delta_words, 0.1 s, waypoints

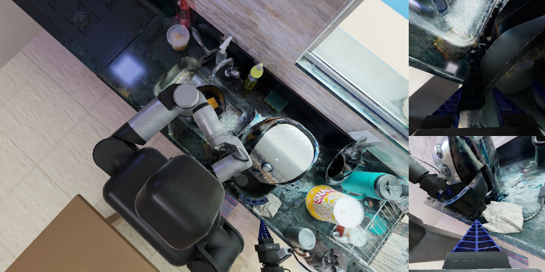R 264 873 -272, -3 37 93, 85 49 -17, 0. L 111 899 -33, 7 100 -1, 98 -7 -18, 57. Camera 1153, 1 99 12, 100 -1 0

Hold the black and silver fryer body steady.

R right 1 up 1 tipaway 0 L left 2 up 9 away 1 tipaway 0 open 1
